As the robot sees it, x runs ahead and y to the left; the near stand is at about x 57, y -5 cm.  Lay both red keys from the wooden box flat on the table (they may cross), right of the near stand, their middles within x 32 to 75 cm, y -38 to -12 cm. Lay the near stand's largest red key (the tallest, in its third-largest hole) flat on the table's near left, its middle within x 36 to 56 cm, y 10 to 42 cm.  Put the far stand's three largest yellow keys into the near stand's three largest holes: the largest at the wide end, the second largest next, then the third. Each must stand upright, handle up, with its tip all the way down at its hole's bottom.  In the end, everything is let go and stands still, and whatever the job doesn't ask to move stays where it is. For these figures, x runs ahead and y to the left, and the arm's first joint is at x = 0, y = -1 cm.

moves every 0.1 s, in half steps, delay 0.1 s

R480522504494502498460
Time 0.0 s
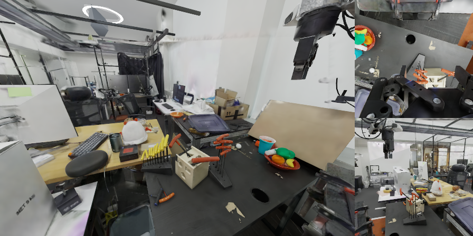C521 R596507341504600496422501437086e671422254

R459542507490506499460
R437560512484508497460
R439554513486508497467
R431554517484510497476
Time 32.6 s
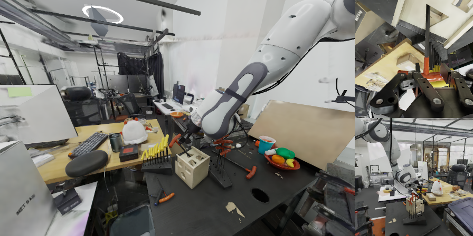C521 R505592389455584531456509411040e599466322

R483524513
R486520510
R486518510
R487518508
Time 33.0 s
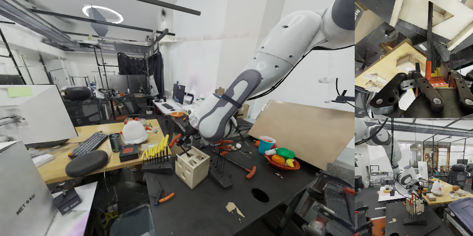C521 R504596390455584531456509411040e597471324

R487518508
R489516507
R490512503
R493506502
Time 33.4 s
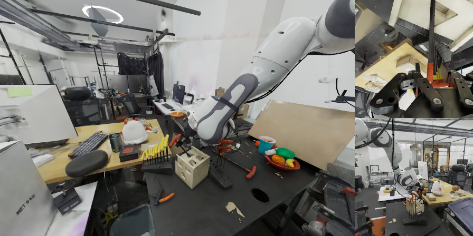C521 R502598391454583531456509411040e596473324

R496502501
hold
hold
hold
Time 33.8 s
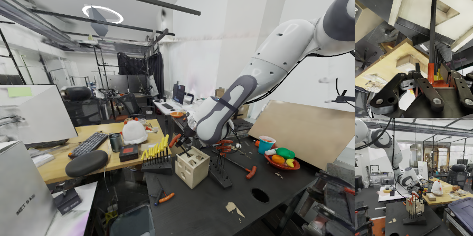C521 R502599392454583531456509411040e596474324

R499502497
R499502497
hold
hold
hold
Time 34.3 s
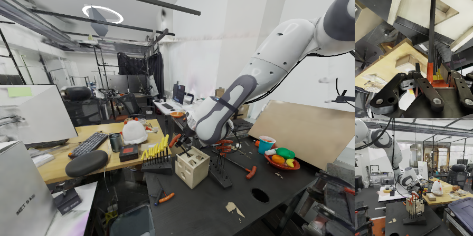C521 R501599392454583531456509411040e596474324

hold
R502500501498502499461
R501500498498502499461
R501500498500502500464
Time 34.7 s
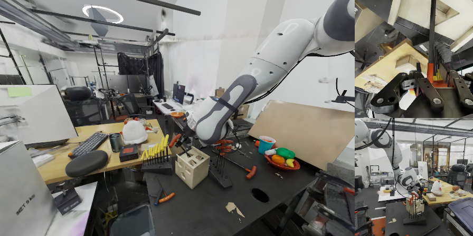C521 R502599392455584531456509411032e596474324

R501500498499500502473
R501500498499500502483
R500500500499500502489
R500500500499500502489
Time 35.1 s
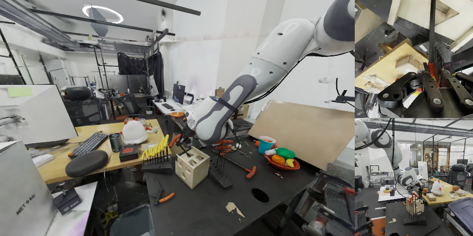C521 R502599392455584531456509411012e596474324

R500500500499500502489
hold
hold
hold
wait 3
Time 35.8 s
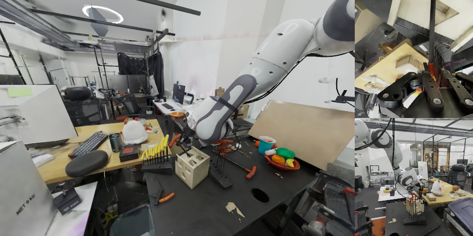C521 R502599392455584530456508411012e596474324

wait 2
R494490494
R488478492
R480462489501500503490
R474446489
R468422494503500510490
R466402499506502515490
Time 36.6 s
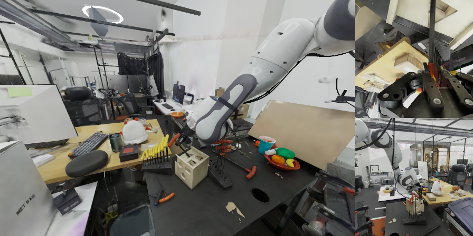C521 R499597391453583531456508410012e596474324

R470390507506502519490
R478388507504502518490
R485386508504502518490
R487384506505500516490
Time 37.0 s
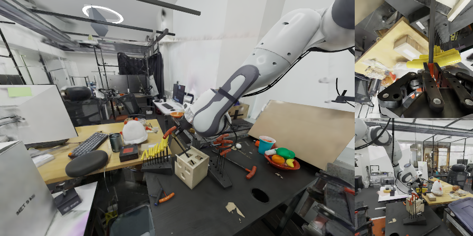C521 R493584392445576534455507411012e598470324

R486382504506498515490
R485380501506498513490
R485376501507498511490
R485374501507498511490
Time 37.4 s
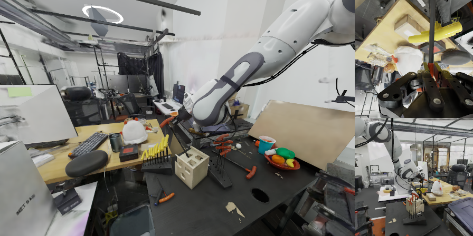C521 R488569395438569537453505412012e602465325

R495406496504498508490
R504440493
R513472492
R516488491
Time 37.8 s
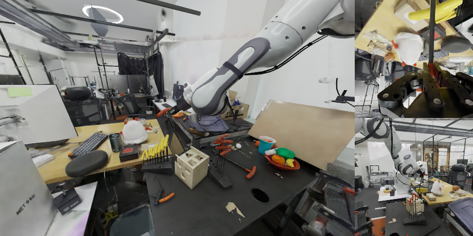C521 R485557396434565538453504412012e604461324

R514490490
R510486491
R509484492
R506484494
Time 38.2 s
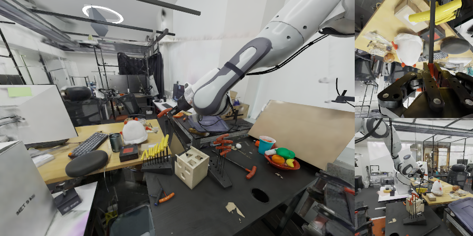C521 R486557395434565538454505411012e604460324

R506490496
R504496499
R504502501
R501506503
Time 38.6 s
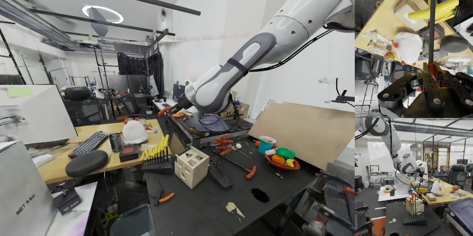C521 R487554394434565538454505412012e605458323

R499506502
R499506504
R497504503
R497502503
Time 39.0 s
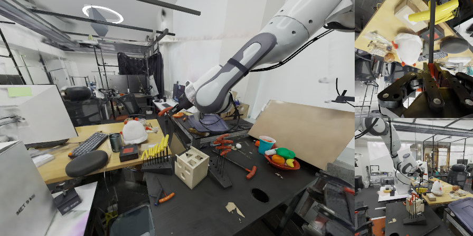C521 R487555394435566538454505412012e606458323

R495502503
R495500503
R495500503
R507494511491506489490
R521488518481510477490
R532476524473516468490
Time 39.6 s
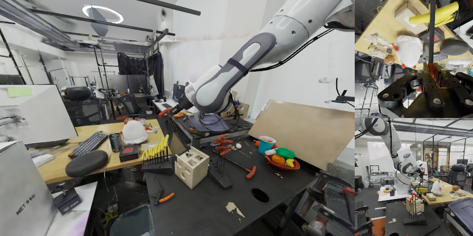C521 R488557395438569536453504412012e605457322

R535462522469520466490
R536458519469520466490
R535464516467520468490
R537476517467520468490
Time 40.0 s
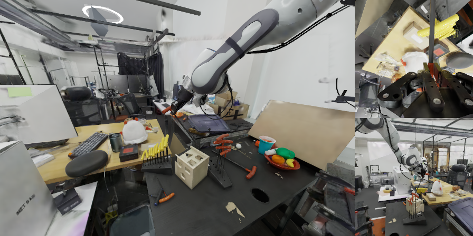C521 R495552400456584530446501416012e604452316

R536484519465520465490
R543490523467518466490
R547492529467518466490
R554502535472514470490
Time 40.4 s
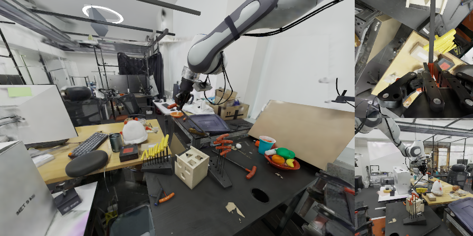C521 R504547402476596517437498423012e604451314

R558514541477512475490
R564522543480510478490
R569526540484508484490
R570526536487504489490
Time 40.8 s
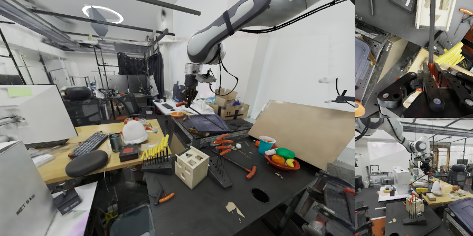C521 R517545407491599506430498428012e604454318

R572526531488502492490
R549522519491500495490
R551520517493496496490
R559520514492494497490
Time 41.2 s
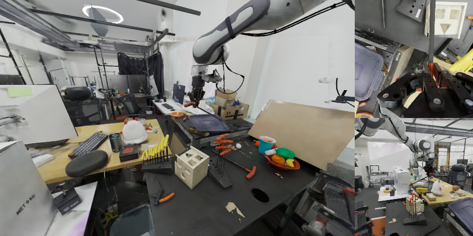C521 R529547413497600502426499432012e607454321

R571522514492494497490
R561520508492494497490
R566518503492494499490
R571514501492492499490
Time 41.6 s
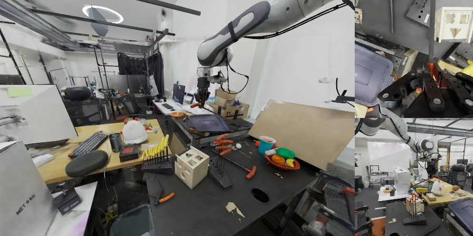C521 R539549417500600500425500434012e609454323

R580512502492492499490
R565510497494492500490
R566512497494494500490
R570516498492494499490
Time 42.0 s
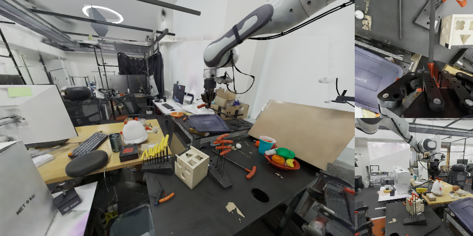C521 R550550421502600498425500434012e613452325

R578522501492494499490
R561520500494492500490
R563524500494492500490
R565530501494492500490
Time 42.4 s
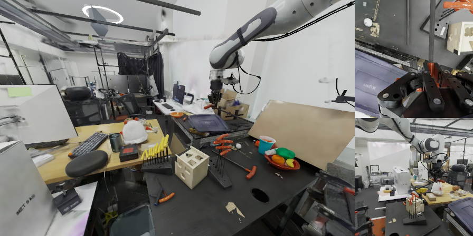C521 R562552424504600496424501435012e616451326

R571534503494494500490
R555530500494494500490
R554538503495494503490
R553546505495492503490
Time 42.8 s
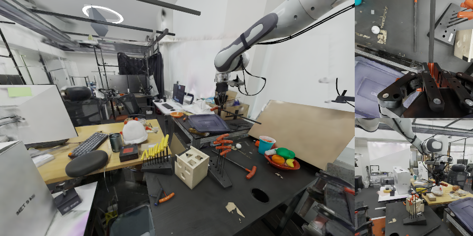C521 R573556426506600493423501436012e619451328

R561558508496492501490
R544552508497492501490
R540564512497494501490
R537576515499494502490
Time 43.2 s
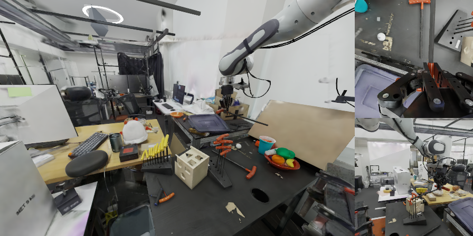C521 R583560427508599491423500437012e621451329

R541588516499492502490
R531576515499492504490
R527582513499492504490
R525586515499492504490
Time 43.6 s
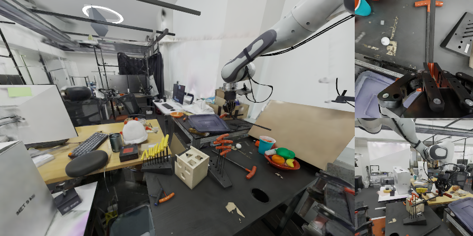C521 R591569428510599489422501437012e622454332

R525596515499494504490
R515582511499494504490
R511590512499494504490
R506594513499492504490
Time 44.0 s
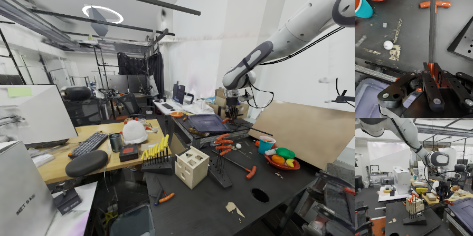C521 R596579429511599488422501437012e622459336

R506604515498492506490
R501588515500494506490
R499594516500494506490
R495598515500494506490
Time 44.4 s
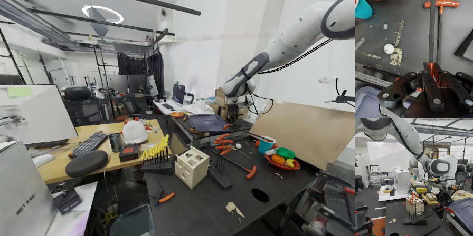C521 R600591430513598488422502437012e622465339

R495608515499494508490
R489592513499494508490
R491598514499494508490
R489602513499494510490
